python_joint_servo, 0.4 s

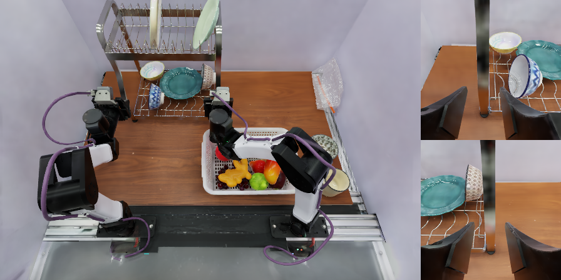R joints 48 110 61 47 49 0, 433 -21 183, 100 -2 -3, -2 -100 2, 46. L joints 12 88 32 54 12 -1, 436 360 177, 100 0 -4, 0 -100 3, 47. Camera -115 13 857, 49 0 -87, 0 -100 0
right.servo_j([0.830, 1.924, 1.060, 0.828, 0.854, 0.007])
right.gripper.move(0.046)
left.servo_j([0.211, 1.544, 0.560, 0.946, 0.217, -0.023])
left.gripper.move(0.047)

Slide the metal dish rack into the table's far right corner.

right.servo_j([0.827, 1.937, 1.041, 0.855, 0.837, -0.017])
right.gripper.move(0.047)
left.gripper.move(0.048)
